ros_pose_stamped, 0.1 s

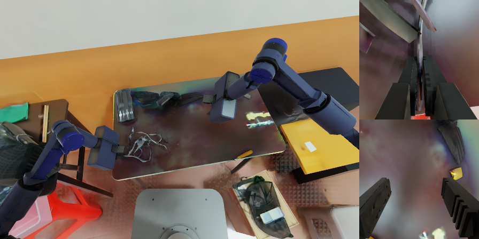R 500 -120 204, 29 24 -93, 95 -19 25, 42. L 364 248 31, 0 -36 -93, -100 -1 0, 4. Base. Head 0 60. Camera 135 -1 751, 50 0 -87, 0 -100 0
right_pose: {position: {x: 0.5001, y: -0.1198, z: 0.2041}, orientation: {x: 0.748, y: 0.635, z: 0.192, w: 0.004}}
right_gripper: {position: 0.0421}
left_pose: {position: {x: 0.3644, y: 0.2477, z: 0.0311}, orientation: {x: 0.700, y: -0.691, z: 0.127, w: 0.128}}
left_gripper: {position: 0.0043}
base: {forward: 0.0000, left: 0.0000, turn_left: 0.000}
head: {pan: -0.001, tilt: 1.048}

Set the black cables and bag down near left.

right_pose: {position: {x: 0.5002, y: -0.1194, z: 0.2041}, orientation: {x: 0.748, y: 0.635, z: 0.193, w: 0.004}}
right_gripper: {position: 0.0422}
left_pose: {position: {x: 0.3492, y: 0.2738, z: 0.0254}, orientation: {x: 0.704, y: -0.689, z: 0.121, w: 0.122}}
left_gripper: {position: 0.0000}
base: {forward: 0.0000, left: 0.0001, turn_left: 0.003}
head: {pan: 0.000, tilt: 1.047}
